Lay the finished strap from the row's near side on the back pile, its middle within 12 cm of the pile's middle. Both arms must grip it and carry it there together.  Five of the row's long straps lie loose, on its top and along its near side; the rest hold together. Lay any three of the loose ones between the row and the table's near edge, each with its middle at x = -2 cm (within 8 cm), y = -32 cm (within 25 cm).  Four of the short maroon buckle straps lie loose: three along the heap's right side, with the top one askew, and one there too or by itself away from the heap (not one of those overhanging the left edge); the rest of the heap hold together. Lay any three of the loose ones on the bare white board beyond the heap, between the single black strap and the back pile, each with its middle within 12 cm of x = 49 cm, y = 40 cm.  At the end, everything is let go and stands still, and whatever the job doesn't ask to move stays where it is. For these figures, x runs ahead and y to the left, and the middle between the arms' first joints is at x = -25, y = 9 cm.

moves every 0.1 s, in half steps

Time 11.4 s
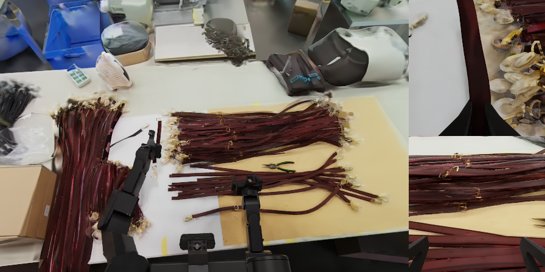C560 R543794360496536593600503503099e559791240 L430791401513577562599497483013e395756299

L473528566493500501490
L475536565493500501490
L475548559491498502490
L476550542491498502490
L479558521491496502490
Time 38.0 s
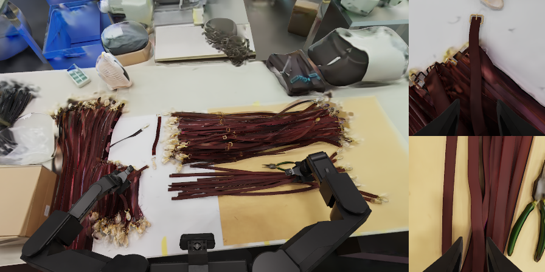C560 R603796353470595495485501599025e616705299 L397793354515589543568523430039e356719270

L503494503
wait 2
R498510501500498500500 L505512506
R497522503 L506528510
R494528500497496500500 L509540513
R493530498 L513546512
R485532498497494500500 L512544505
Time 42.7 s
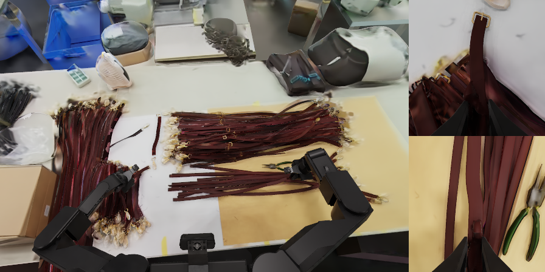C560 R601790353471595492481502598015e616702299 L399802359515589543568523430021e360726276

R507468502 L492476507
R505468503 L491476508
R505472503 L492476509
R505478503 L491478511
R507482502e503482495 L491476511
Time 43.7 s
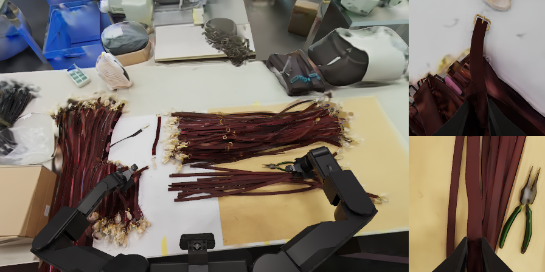C560 R601786354470595494482500598015e617699298 L399800359514589544568523431019e359724275

L500492506
L498494504
hold
hold
hold
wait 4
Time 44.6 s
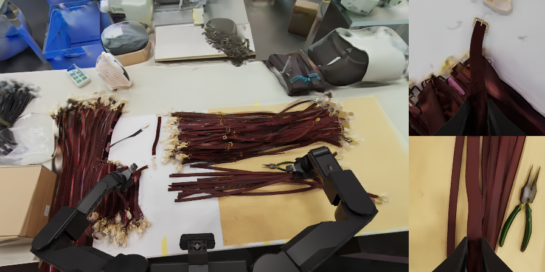C560 R601785354470595494482501598015e617699297 L399799360514588545568524431019e359724275

R503500479500500503490 L501502510502492499490
R503500458498502504490 L504502520502482496490
R505502437498502507490 L514508528503476492490
R502504432498500510490 L525516534504474489490
R498510425496500511490 L531524532501472486490
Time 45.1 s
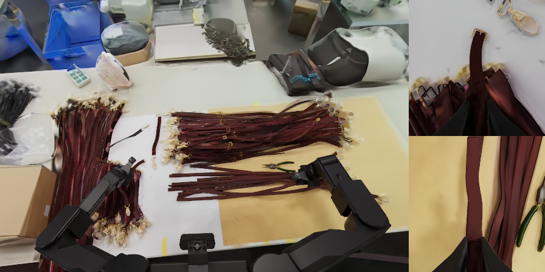C560 R603785343466594495483499599015e623697287 L398797367509586551582522448019e361727278

R499514421495500510490 L522526531502470487490
R502516421497500508490 L516524534502468490490
R502520421495500507490 L518524532501468489490
R504528419495500507490 L526522541504470486490
R502532424495500507490 L524524545504470486490
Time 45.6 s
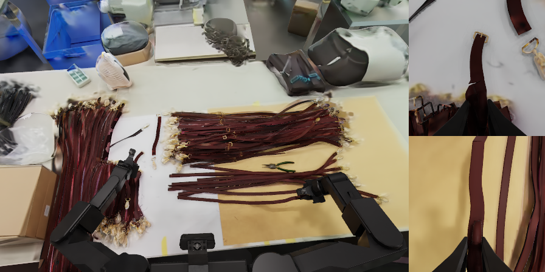C560 R605788327460592496484497599015e628697273 L401798377501582557596516475019e367736283

R505538424493500504490 L523524557505480488490
R504538432493500504490 L526522565506490489490
R502532445494500505490 L516514566506492492490
R505532448494500502490 L514506570509496492490e543524540
R509534447 L515508572510500494490e544522541
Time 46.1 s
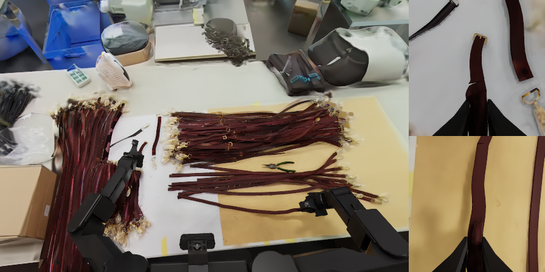C560 R607794315457590495485498599015e630696266 L405799393505577563598509483019e376741293

R508534445494500502490 L514514568509500495490
R509534447494500502490 L515512569509502495490
R510534448494500500490 L511510573510502496490
R509532450494500500490 L508514567506502498490
R509532452494500500490 L509526556503500497490
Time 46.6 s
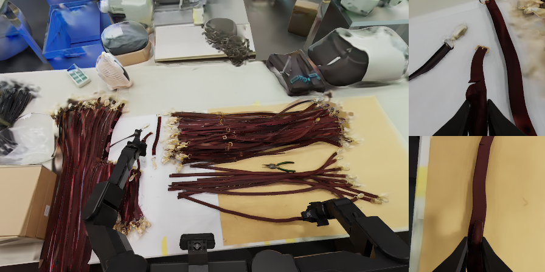C560 R609801306456590496486497599015e631697264 L409798411512569571598505480019e386741304

R510530457494500500490 L507536544503500500490
R509526462493500501490 L506544532498500501490
R509522468494500500490 L507542523497500503490
R510518478 L506530513
R511518477495500497490 L505530506
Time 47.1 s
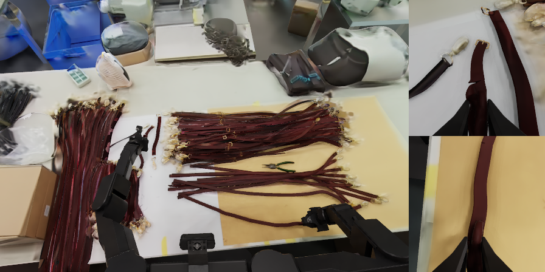C560 R609804302454589495485498599015e631697264 L410801418513567574598503480019e395740312

R513520478 L508534503
R513520475495500497490 L510536502
R513520478 L514532501497502503490
R511520479 L513530502
R513520478 L510530502
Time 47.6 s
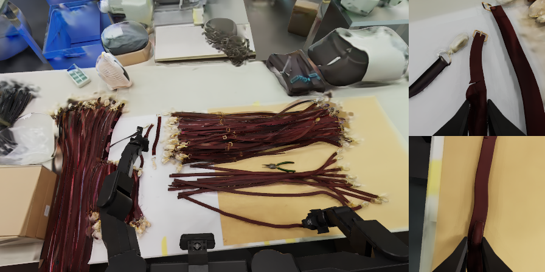C560 R609806300455589495485498599015e631698264 L410805420513566574598503480019e399740315

R510518481 L511528504
R510516481493500498490 L513528497495502504490
R510516481493500498490 L511528491495502504490
R511516482495500497490 L512526489495504504490
R511516482495500497490 L511526488495504504490
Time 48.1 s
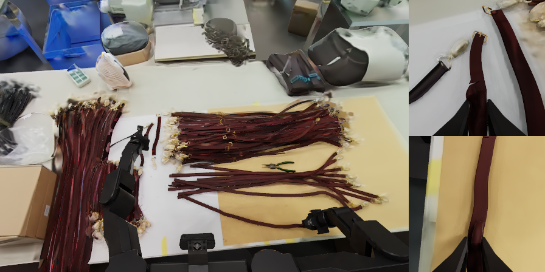C560 R609807300454589496485497599015e631698264 L410805422513565575598503480018e402738317

R510516484495500497490 L509526489495502504490
R510514481495500497490 L509526489495502504490
R510512484495500497490 L512524489495504504490
R507512486495500497490 L511522491
R505508490 L508522491
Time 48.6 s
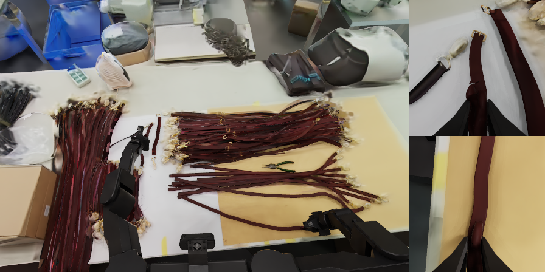C560 R611808297456589494486500599015e631698264 L410805422513565575598504479018e402738317

L508522491
R494500502 L508522491
R494500502 L508522491
R495500504 L508522491
R495500504 L508522491
R495500504 L508520491
R495500504 L508522491
R495498504 L508522491
R497498503 L508522491
R497498503 L508522491
L508522491
L508522491
R500500503501500502522 L508522491496500501519
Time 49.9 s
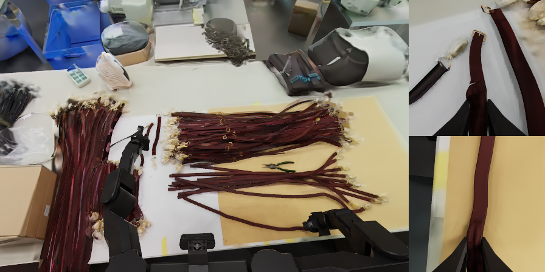C560 R611809297456589493486500599015e631698264 L410805422513565575598504479018e402738317

R500500503500500500522 L508522491496500501519
R500500500500500500518 L509520489496502501516
L506508495
L500494503
R504498499 L500494503
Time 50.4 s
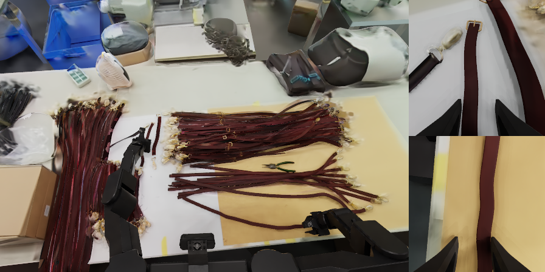C560 R611809297455589493485500599035e631698264 L411809420513567573598504479036e402739317

L500494503
R502482499 L500466503
R500466500 L500438503
R498458507 L499412498506502498500
R494456524506502500500 L491404492507498496500
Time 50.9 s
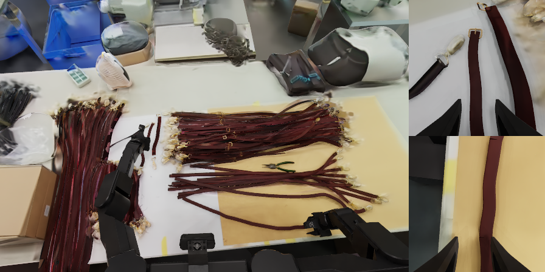C560 R611805296456589491486503599035e631697262 L411802419511570571597507479036e397739314

R490466522 L500420494507500496500
R486468526504504499500 L509448468505502496500
R483468529506506498500 L505468442502498496500
R478466535508504501500 L496478426502498496500
R475474535506504500500 L491478426502496499500
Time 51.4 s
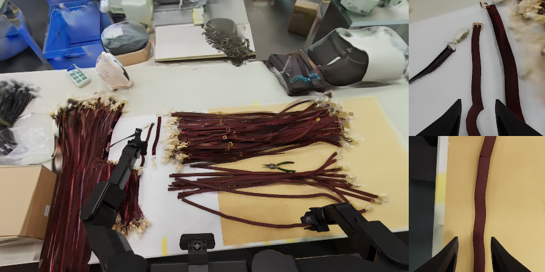C560 R607800300457590492487503599035e631695260 L410794408508570571598507482036e384741302

R472482538504506499500 L500470431504498499500
R466486543504504499500 L509470431504500499500e459520435
R471488536 L504478456e476516457
R466490538504500502500 L499480456503498497500
R468492539503504500500 L489476445502494499500
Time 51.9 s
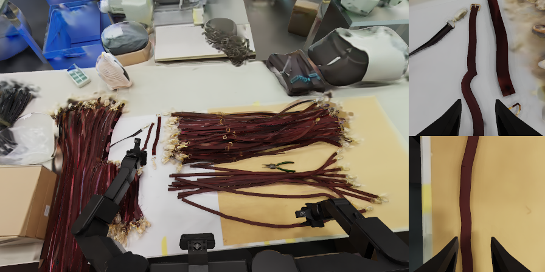C560 R603798305460591494493503600035e631696262 L411794394505571570599508485036e377746291

R459492550504502502500 L486476427503496500500
R471490539 L492484451
R476490537506502500500 L500480455502500499500
R473492539503506497500 L495474446503496500500
R463492549504504499500 L491478426501496502500
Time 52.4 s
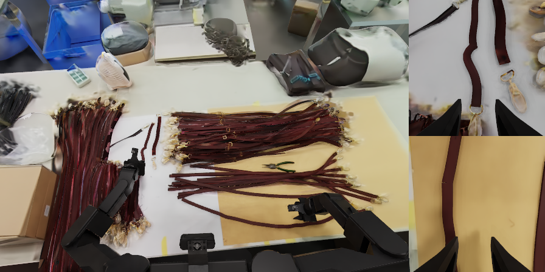C560 R597798311461592496497503600035e630698267 L409793379502572570599508489036e371746280

R472490541 L490486450
R479490537504502502500 L497478457503498500500e483500462
R476492542504506499500 L492474448504496502500
R466492552504504499500 L495484425500496500500
R473490539 L490486450
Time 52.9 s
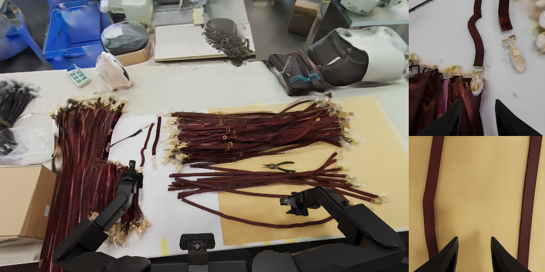C560 R590799318462592497499503600035e628700273 L407794362498575567599509493036e365745269

R478492538506504500500 L496476459503500500500
R478494541505506496500 L492474448504496502500
R467494547504504499500 L489484424500496503500
R473490539e495514518 L495486451
R481492536503502500500e495512512 L498480459503500500500
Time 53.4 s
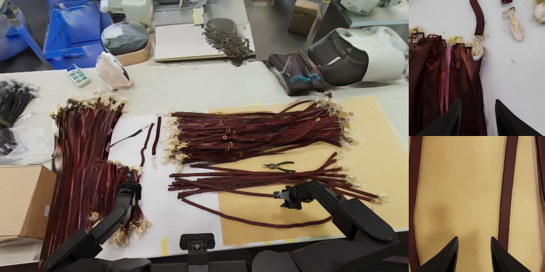C560 R585797326464593501503500600035e627702278 L407794348495576565599510495036e362743260

R480500531502506499500 L492478448504496502500
R467506532500504500500 L489486424500496503500e482482446
R476500524 L496488453e490488464
R483500523500502500500 L498482462
R487498525 L493480461504498502500
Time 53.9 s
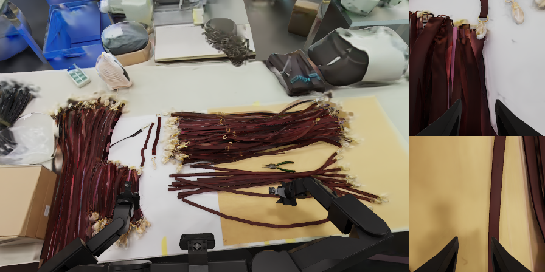C560 R581799330466594500506502600035e625704281 L406794337493575566599511498036e360741253

R481498527503502500500 L491488447
R481496524 L498490459501500502500
R486496518 L496484474
R487496519501504502500 L495482483501500502500
R487496519 L494484484
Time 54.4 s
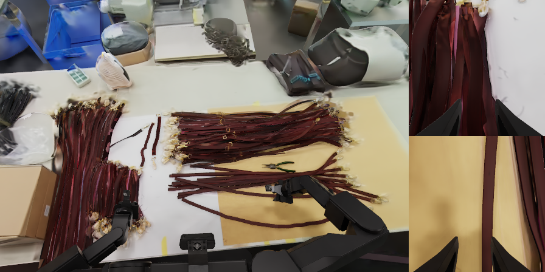C560 R578800333466594501507502600035e624706285 L405795326491577563599513499036e358737248

R489498518 L494484487
R490496516 L495486488503498500500
R490496516 L494484490
R490496516 L496484490
R489496518503502500500 L494484490
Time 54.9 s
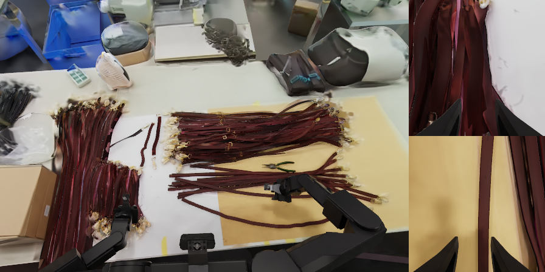C560 R576800334466594501508501600035e623706286 L405795322490577563599512500036e357736246

R490494516 L493484495
R492494509 L496484501
R492494509 L497484505
R492494509 L495484507
R492494509 L495484507
R492494509 L495484507
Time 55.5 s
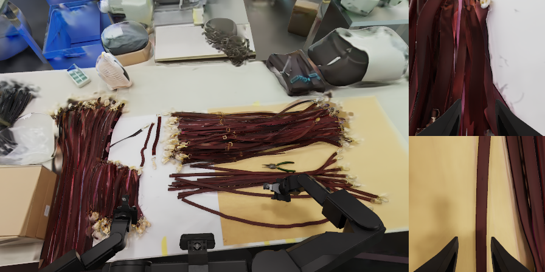C560 R576800335467594502508501600035e623706287 L404795321490577563599513500036e357735245

R494494508 L495488504
R498494507 L497492503
R500494506 L498496501
R500496506 Le502506496
hold
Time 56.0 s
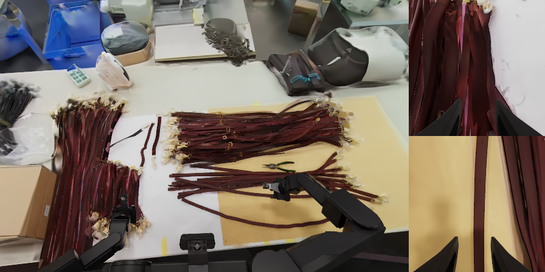C560 R575800336466594502508501600035e623706287 L403793322489576565599513501036e356734245

hold
L504502499
L503502500
L503502500
hold
R497514503 L504516505500502500500
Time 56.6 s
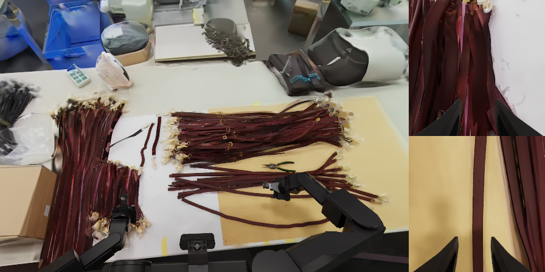C560 R575799337466594503509500600035e623707287 L404793322490576565599513500036e356735245

R491526505499502498500 L504530510500506500500
R490538501 L496540511498504501500
R492542491 L487540509497502503500
R500540484496502498500 L493536504
R501536486 L493530504
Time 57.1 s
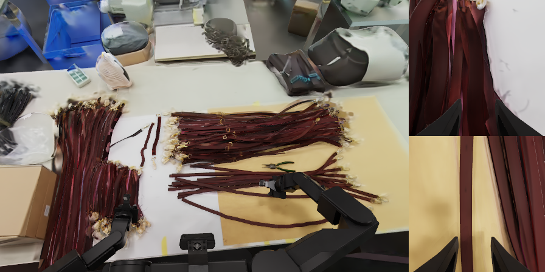C560 R572804340466594505511498599035e621709291 L404799324492575566599513496036e358738244

R501532483 L495526504
R498530483 L497522505
R500530482 L494520505
R501532480495498497500 L495522507
R501532480495498497500 L494522505
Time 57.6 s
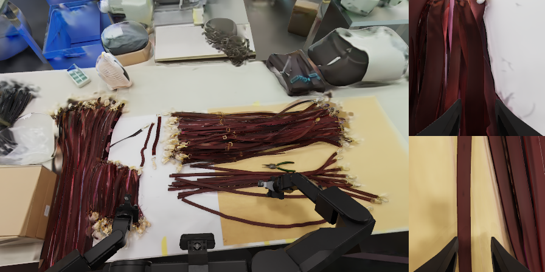C560 R571807341466594506511498599035e620711292 L404802325492575566599513496036e359740245

R504526480 L495516504
R506522479 L497510500
R508520479 L498508501
R506520479 L500508500
R506518479 L498508501
R506518479 L500508500
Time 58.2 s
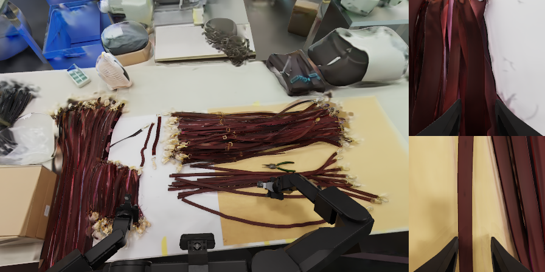C560 R571809340466594504511499599035e619712293 L404804326492576565599514496036e359740245

R505514485 L498504501
R503506492
hold
hold
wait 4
R502500499500500500465 L499502498500500500464
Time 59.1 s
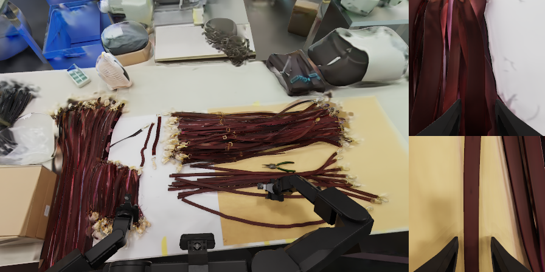C560 R571810338467594503510500599028e619712293 L403804326492576565599513496028e359740245

R500500500500500500465 L500500500500500500464
R500500500500500500479 L499500498500500500479
R500500500500500500487 L500500500500500500487
R500500500500500500487 L499500498500500500488
R500500500500500500487 L498500501500500500488
L499500498498500501488
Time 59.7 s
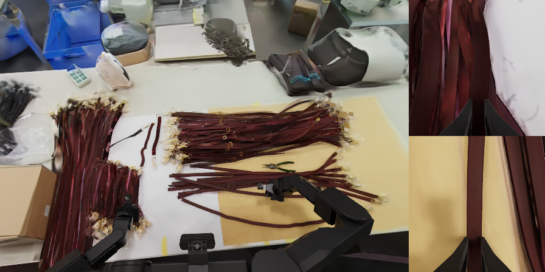C560 R571810338467594503510500599013e619712292 L404804326493576565599513496013e359740245

R500470500 L497470500
R500440500 L500438500
R500420506 L500418503
R500414518505502503490 L501408513508504501490
R496442517505502503490 L503436513507502499490
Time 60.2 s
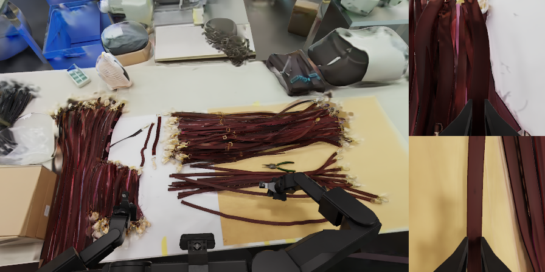C560 R572800336468595500510503599013e622708289 L404793325492577563599514496013e356734246

R496468517508500503490 L502468506
R499484508 L501486504
R501484510 L501488504
R502484509 L501486504
R501484510 L501486504
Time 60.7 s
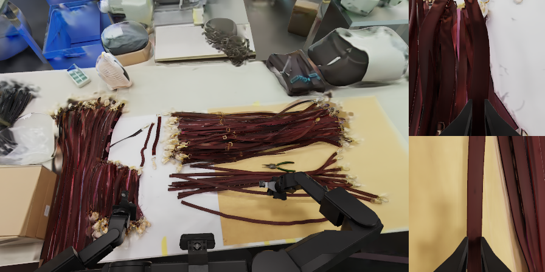C560 R571798337467594501510502599013e622707289 L404792325493577564599513496013e356733246

R501488510 L500488506
R499490508 L498492504
R500494506 L497494503
R500496503 L498496501
hold
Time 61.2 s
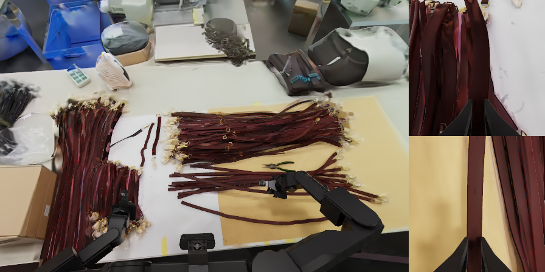C560 R571797338466594503510501599013e622706288 L404790326493576565599513496013e356733246

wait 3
R502502487500498500490 L504502529
R504504478500494500490 L509502559500502497490
R506504479 L507506553
R503508479497496500490 L504520547
R503510476497494500490 L508528552493500498490
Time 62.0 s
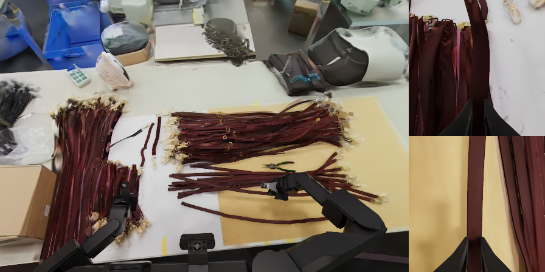C560 R572796335466594503507499600013e623705286 L405789337494576565599512494012e358737252

R506510471497494500490 L514518576
R508510466496494498490 L509518574497498497490
R508514461496492498490 L511526570495500497490
R507516457496492498490 L510524571
R505516463496496498490 L507522544
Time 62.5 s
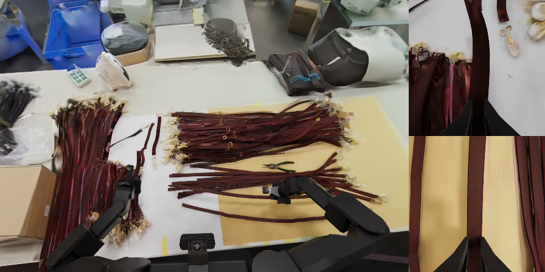C560 R574796330466594502502498600013e625704283 L407788356496575566599510494012e364744264

R505516463494494500490 L507524544495498497490e525528531
R506518458494492500490 L514526555495502497490
R507518454496492498490 L513518579498498494490
R507516462496496498490 L504508553
R505514463494494500490 L501516547
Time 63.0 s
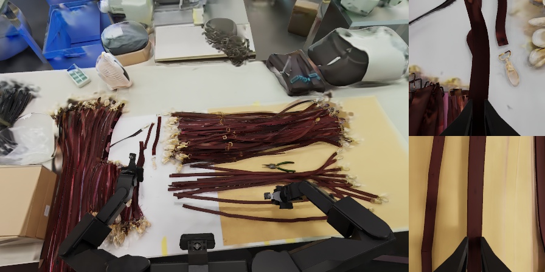C560 R575796325466594501497498600013e626703279 L409789369498576565599508493012e369748274

R505516461494492500490 L512528553493502498490
R509518452494492500490 L518524575496502495490
R505518461494496500490 L512518550
R505518461493496498490 L506526543494498500490
R504518456493492498490 L514530552493500498490
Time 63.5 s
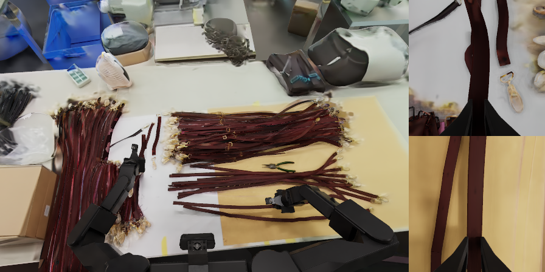C560 R575797320466594500491497600013e627703277 L410790382500577564600506492012e374749283

R509520450495492497490 L522524574495500497490
R508518458494496500490 L520516549
R505520463494496500490 L508524546496500498490
R506524468496496498490 L509530553493502498490e542506545
R505528461493496498490 L514526570493498498490e554502562
